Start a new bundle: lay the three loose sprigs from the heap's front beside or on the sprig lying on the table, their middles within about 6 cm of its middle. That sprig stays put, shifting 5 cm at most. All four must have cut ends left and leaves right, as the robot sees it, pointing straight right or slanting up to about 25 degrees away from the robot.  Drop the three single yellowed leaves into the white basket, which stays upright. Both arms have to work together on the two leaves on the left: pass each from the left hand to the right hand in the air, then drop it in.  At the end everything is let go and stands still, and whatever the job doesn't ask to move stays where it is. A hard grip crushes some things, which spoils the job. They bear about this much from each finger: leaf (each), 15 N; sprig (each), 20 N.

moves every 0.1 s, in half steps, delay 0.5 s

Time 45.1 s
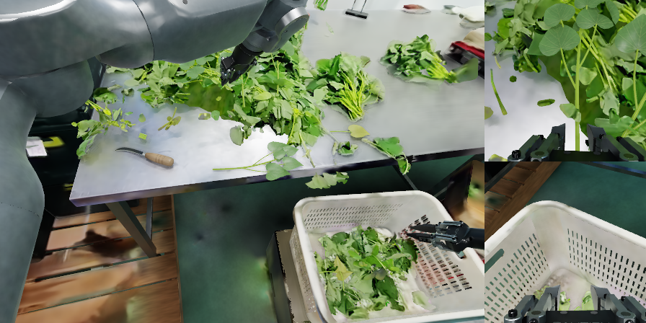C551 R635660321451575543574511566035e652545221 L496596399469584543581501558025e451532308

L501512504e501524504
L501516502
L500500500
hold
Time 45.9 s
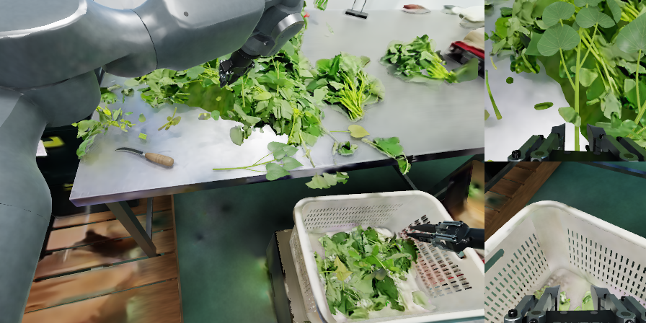C551 R635660321451575543574511566035e652545221 L495599401469584543582501558025e452536308

L498504501500500500488
L498504501500500500492
hold
hold
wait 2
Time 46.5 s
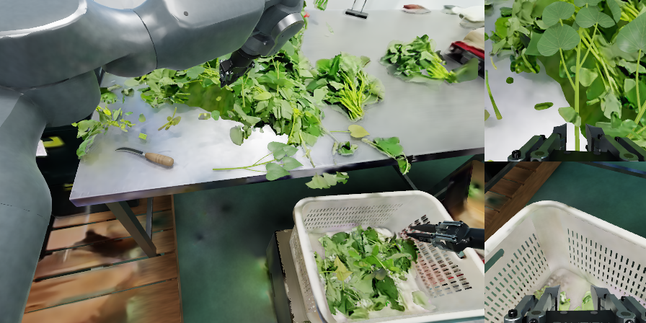C551 R635660321451575543574511566035e652545221 L495599401469585543582501558019e452536308

L497510505500500500492
L497512505500500500492
L498510504500500500495
L500508503
L500508503
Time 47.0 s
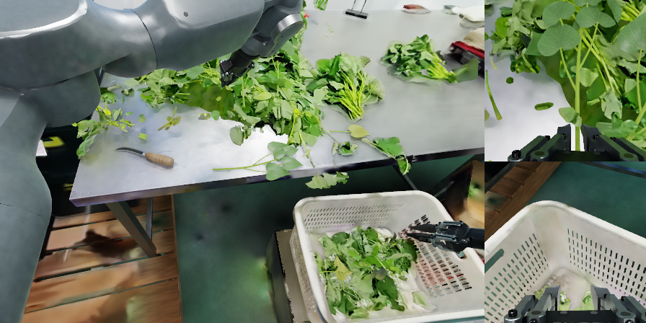C551 R635660321451575543574511566035e652545221 L495599401469585543582501558014e451536308

L500508500
L500506500500500500507
L500504500
L500504500
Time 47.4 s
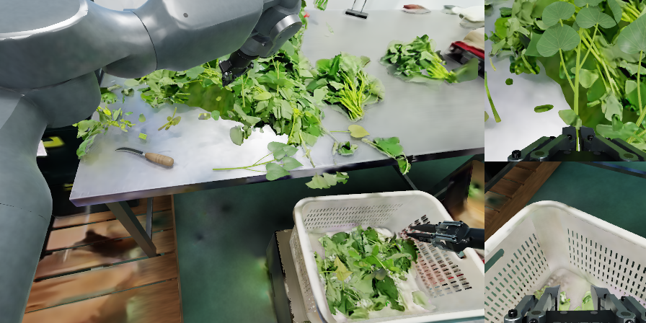C551 R635660321451575543574511566035e652545221 L494600402469584543582501558005e451535308

L502504499
L502504499
hold
L500500500
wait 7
L500482497
L499464496
L498442488505500503500
L498434481511500507500
L500434474512502508500
L500436469512502511500
L501462479506500508500
L502490490
L500504497
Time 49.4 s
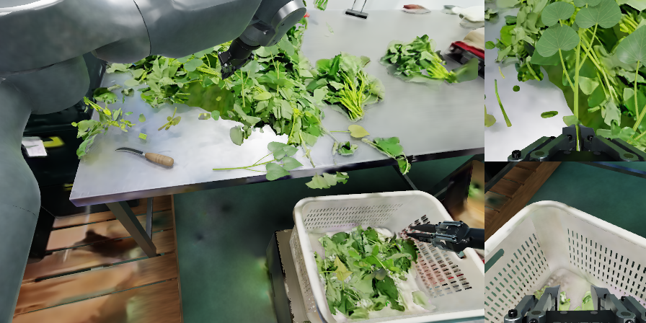C551 R635660321450575543574511566035e652545221 L494592400468583545581500558005e451529307

L503502497
L505502496
L505500496
L503500497
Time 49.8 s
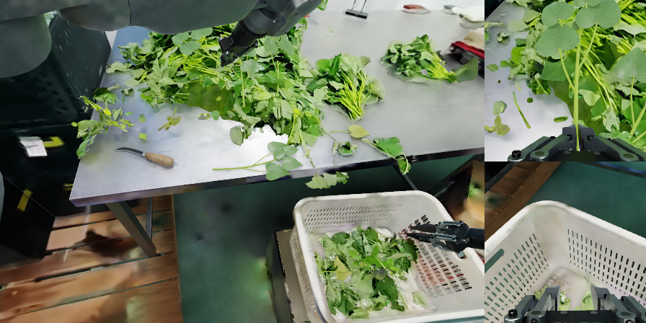C551 R635660321450575543574511566035e652545221 L493582396464578550581500558005e449518304

hold
hold
hold
R496478508500500500491 L505500481502518499500
R494456518500500500491 L508500462503534497500
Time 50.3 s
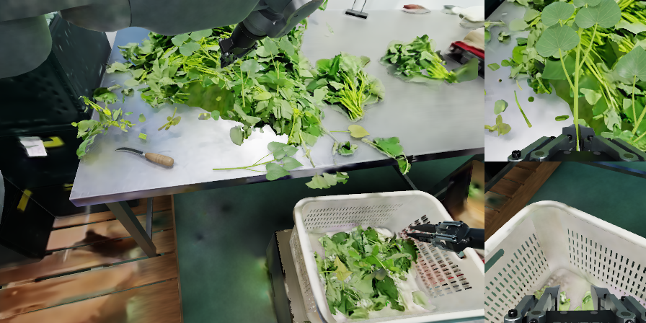C551 R635660321450575543574511566035e652545220 L493582396463578550581501558005e448518304

R490436529502498499493 L508498452503540497500e406508476
R489432527 L514500450503542500500e413516475
R488430530502492493500 L515504449502542499500
R489432527501486489500 L513504449503540497500
R487428531503484487500 L509502451503540497500
R488430530501484489500 L511504450503540497500
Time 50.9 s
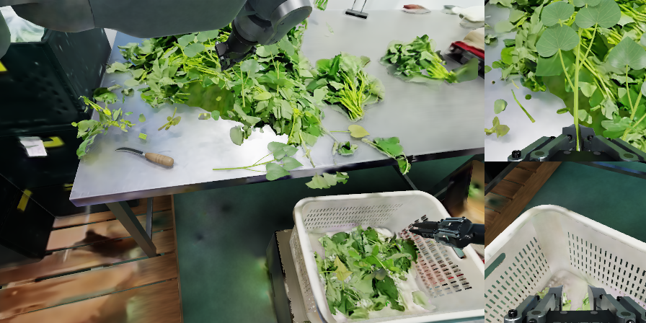C551 R634655322451576542574512566027e652545219 L494582392472578556589499546005e440517301

R486432534501484489500 L509508451504540499500
R486434537501484486500 L508512450504540499500
R481440544500484487500 L505518452502538499500
R478444549500484487500 L505524455502538499500
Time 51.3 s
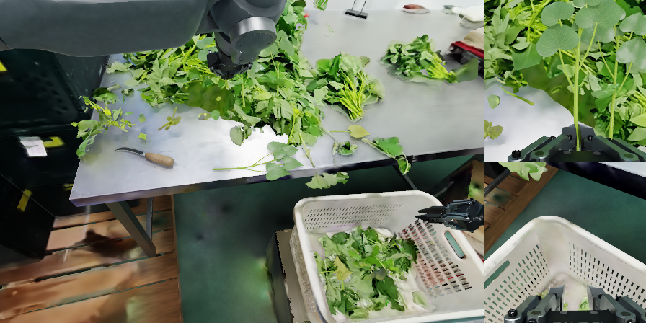C551 R633642327453579538570508571026e652546217 L496583382490577563598498517005e423519295

R477454554500486487500 L503530459502538499500
R477460557501486489500 L501536460502538499500
R475472561500484487500 L499540467502538499500
R475480564500486487500 L499542473502538499500e463508458
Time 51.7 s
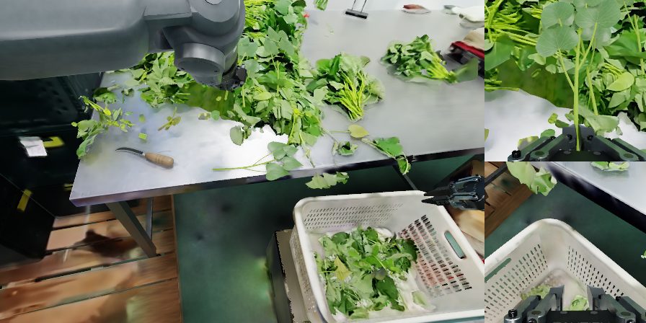C551 R631630333456584532562503578026e652546222 L498584373510575565599497488005e409522287

R473488565500486487500 L496544480502538499500e473498463
R475496564500486487500 L492546483502536499500
R473500563500486487500 L488550492502534499500
R473502563500486487500 L489550496502536499500e493494488
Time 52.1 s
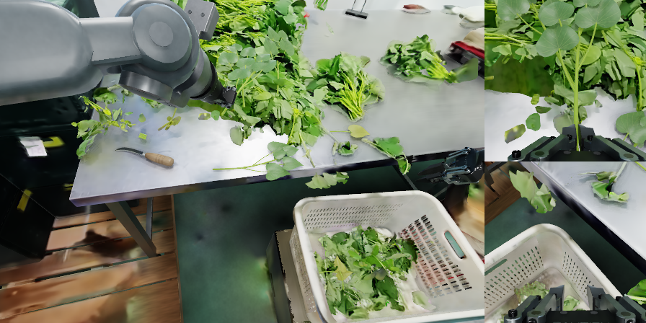C551 R626622343461588526553498585026e652546234 L499590365529574561591497460005e399528278

R473504563499484486500 L489548499502536499500e503480497
R473504563499484486500e467474580 L485548504503536500500
R473504563498486488500e463470579 L488550504503536500500
R480502565500488487500 L488550504502534499500
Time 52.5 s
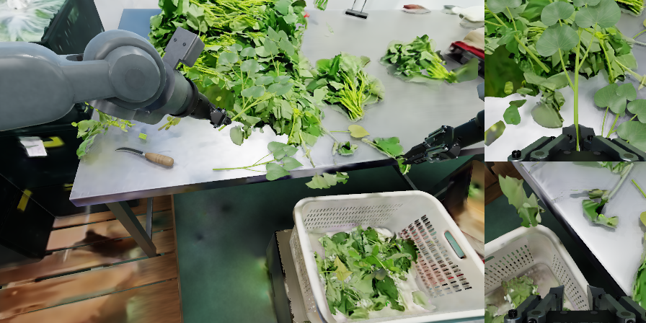C551 R620620356467592522543494590026e650544251 L500599360547572551575497434005e393530272

R479504563499486486500 L490548503502536499500e521502529
R478504562499486486500 L488548504503536500500e525504534
R478510562499486486500 L488550507503536500500
R479514560497486487500 L489550506503536500500
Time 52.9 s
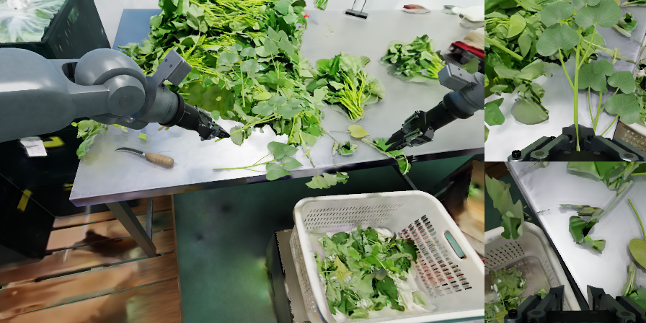C551 R614622368473595517531492595026e644541267 L500609359561570537553498415005e393530272

R478520559497486487500e431484571 L488554507503524500500
R481522559499488486500e428488566 L489556509502514499500
R487526557500488484500 L491552505500506500500
R486534553500486487500 L494542505
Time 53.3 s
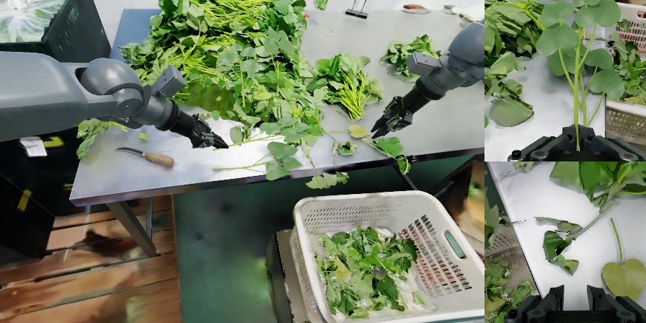C551 R609622382481597514519490598026e634538283 L500618358570569519527499404005e397532278

R491542536498492491500 L497520505501500502518
R496538527 L496508501498500501518
R503522513 L487476500500490500516
R504508505e491492505 L476452496498480501506
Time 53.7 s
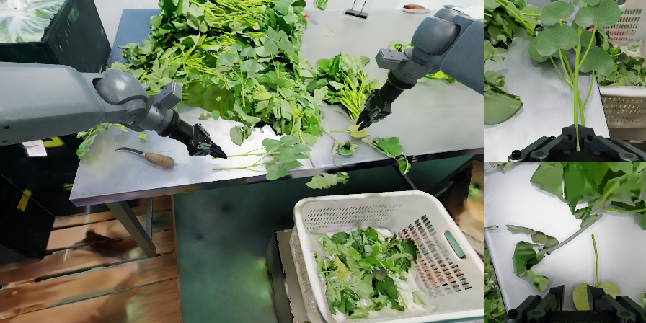C551 R603626394489599511507490599026e620536297 L499629358573568508510500401005e402536284

Re496486501 L477438493498472501500
R505496503 L488438492498466501500
R501496504 L495436491498462501500
R500496503 L502434493497464500500
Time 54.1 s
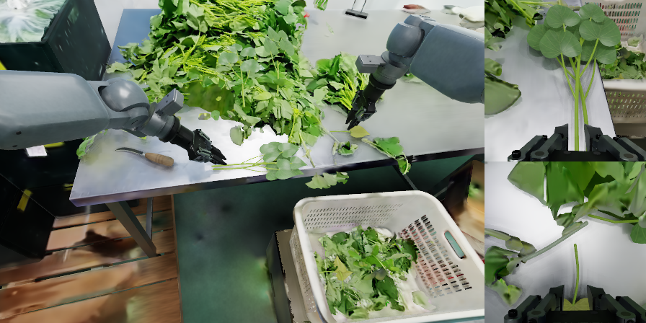C551 R600633400494599509501491600026e610540305 L498633358572569508511500401021e402538284

L509434495497464500500
L511436501498464501500
L517438505498464501500
L519440511497464503500
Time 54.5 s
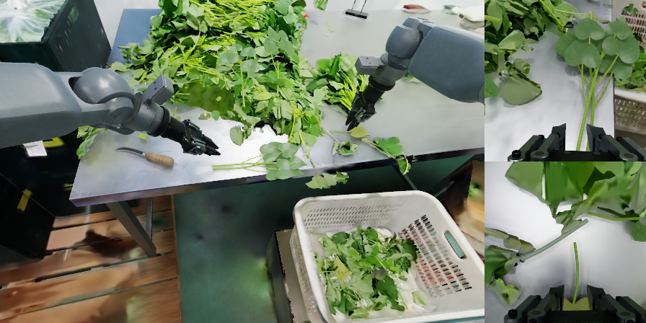C551 R601634401494599509502491600026e609539306 L493621359567570524535500406024e395532275

L523448522497464503500e532444523
Re496486501 L528454534500464503500e547432536
Re494486502 L522472544498464504500
L525482550497464503500
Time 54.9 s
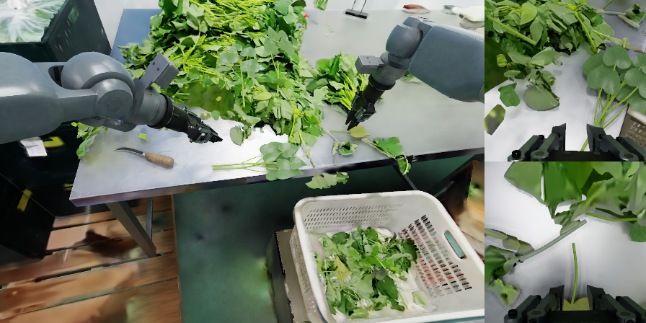C551 R601633401494599510502490600026e609539306 L494608360557571541560498420024e391528269

L525484560500462503500
L523490561500462503500e579466557
L523500561497462503500e585474557
L518500563498462504500
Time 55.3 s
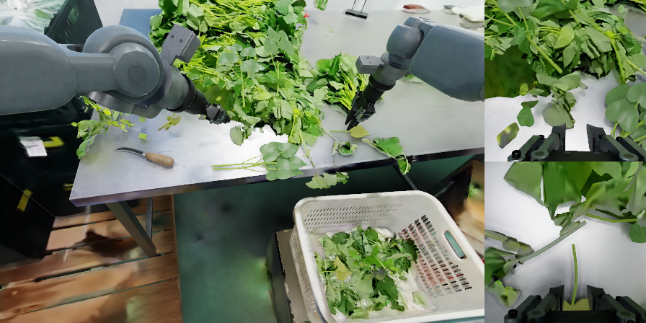C551 R601633401493599510502490600026e608538306 L498598365542573554580498441024e398519274

L511500540500478500500
L510500535500482500500
L507504538498476501500
L516502536500478500500e542530536
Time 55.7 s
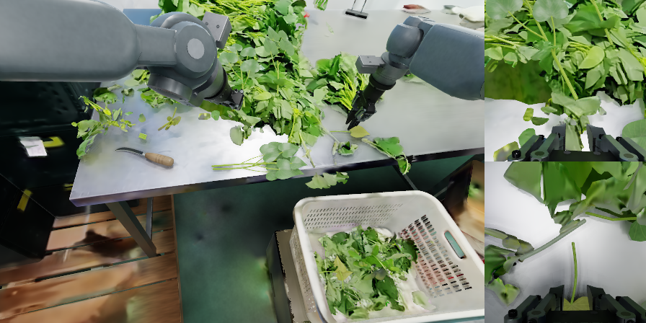C551 R601633401494599510502490600026e608538306 L503597376524575561594498465024e412514285

Re494488502 L505498529500484500500e520538525
Re494486502 L506500523500488500500
R506500501 L508498522500488500500
L507502518500490500500e514532517
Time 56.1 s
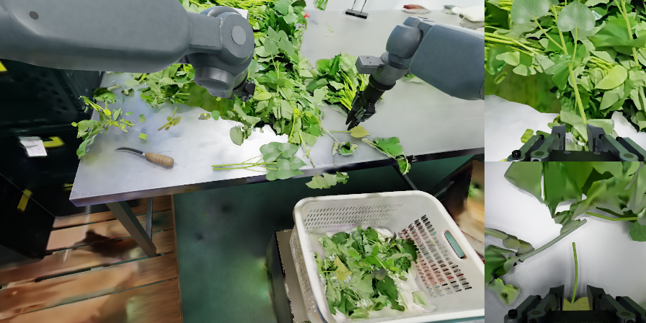C551 R601633401494599510502490600026e608537306 L505597383512576564598499482024e423513292

L503500516500490500500e505540516
L503500513499492498500
L504496515502492499500
L501500514500492500500
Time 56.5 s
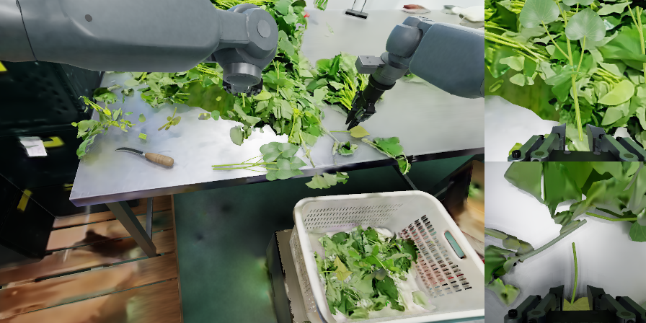C551 R601633401494599510502490600026e607536306 L508598389503577564600501495024e430518298

L503504510500494500500e507534512
L501500507e499532508
hold
L497494505
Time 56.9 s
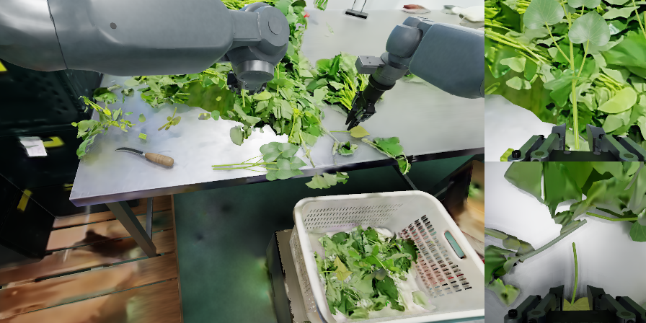C551 R601633401494599510502491600026e607536306 L509598392499577564600501501024e433524301

L495496504
L495496504
L497498503
hold
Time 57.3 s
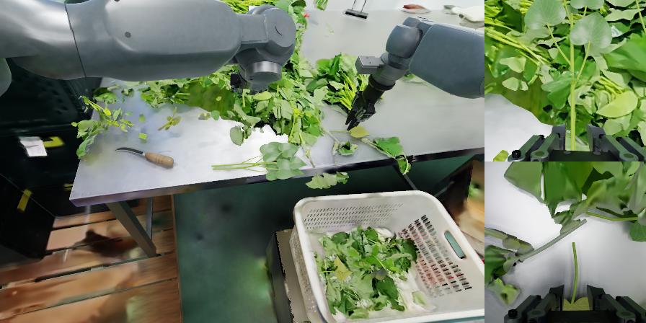C551 R601633401494599510502490600026e607536306 L510599393496577564600501504024e435527303

hold
L498502504
L498508507
L498510507
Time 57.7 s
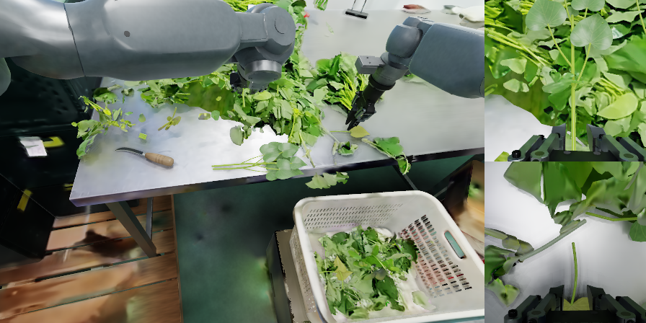C551 R601633401494599510502490600026e607536306 L510599393496577564600501505024e434527303

R500504500 L498514504497498500500e499524506
R500508500 L501514504e501528507
R500512497 L502514506
R500516497 L502510506
R499518496 L504512505
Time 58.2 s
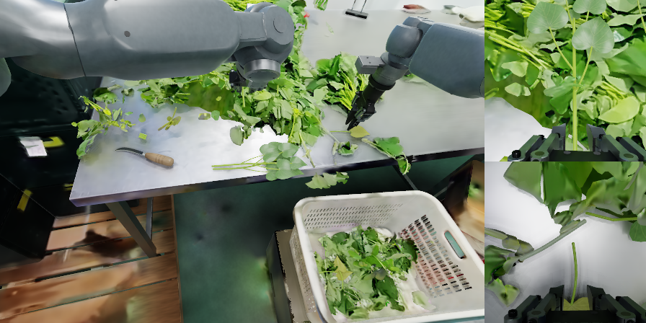C551 R601633401494599510502490600026e607536306 L509599394496576565600501505024e434528303

R500516497 L504514505
R500514497500502500500 L504514505
R500516497e494496502 L504514505
R501516494e494496502 L504514505e503518503
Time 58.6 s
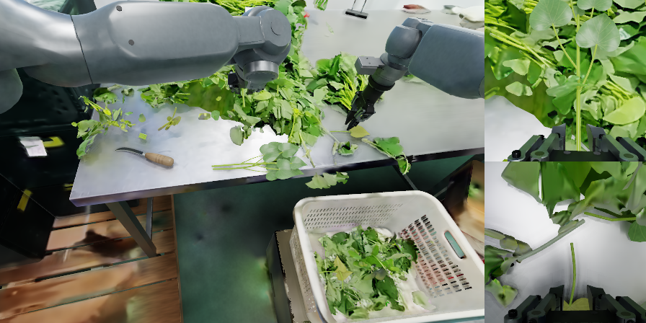C551 R601634401494599510502490599026e607536306 L508601396495577564600501506024e434531304

R505512496 L504510502e501518504
R499510498 L504504499
R499514498
R500516497 L503504497
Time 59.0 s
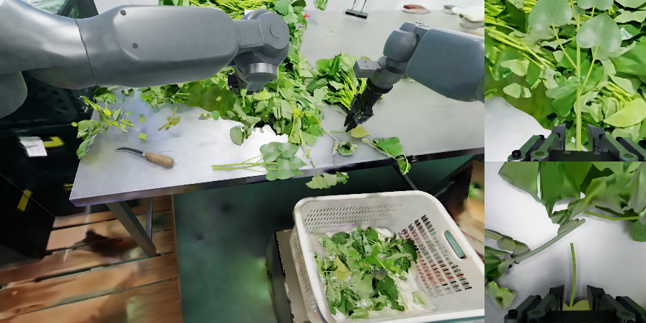C551 R601637401493599511503489599026e606537307 L508602397496577564600500506024e435532304

R500516497 L503504497
R500516497 L503502497
R499520496
R500500500 L500500500
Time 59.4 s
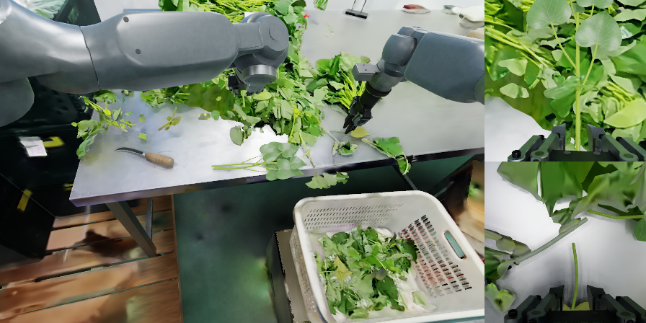C551 R601639401494599511503489599026e606537307 L508604398496577564600500506024e435535304

R500500500500500500500
hold
hold
R500504497500500500479 L499506506
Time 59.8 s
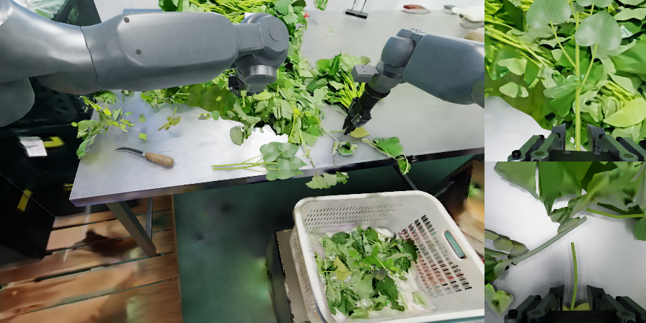C551 R601640402494599511503489599026e606538307 L508604398496577564600501506024e435535304

R500506497500500500479 L499514511
R502504499500500500488 L499516511500500500481
L498512510500500500481
L499506506500500500489
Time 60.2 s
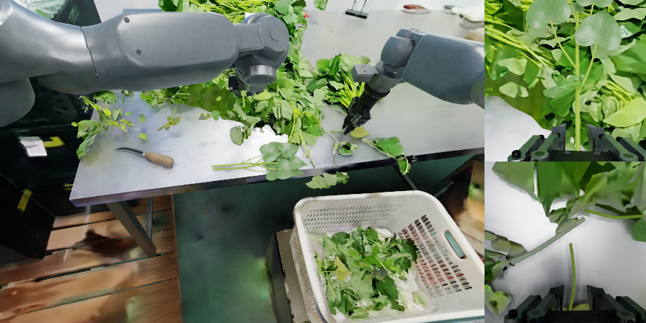C551 R601640402494599512503489599026e605538307 L508604398496577564600501506024e435535304

L498504504
hold
hold
R500488500 L499482498
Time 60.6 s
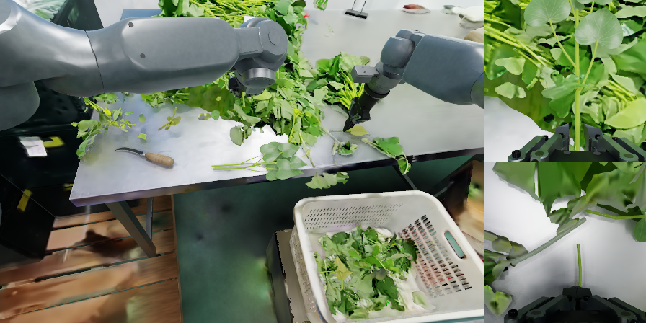C551 R601640402494599512503489599001e606538307 L508606399496577564600501506018e436536305

R500476500 L497464497
R500458500 L500442490
R500446500 L496434483
R500440500 L497430474
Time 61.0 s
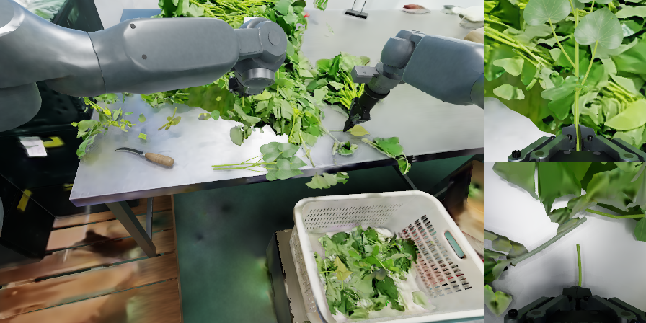C551 R601640402494599512503489599001e606538307 L509606400496577564600500506005e436536305

R500438500 L497432471
R500462500 L501460482
R501486502 L501486494
hold
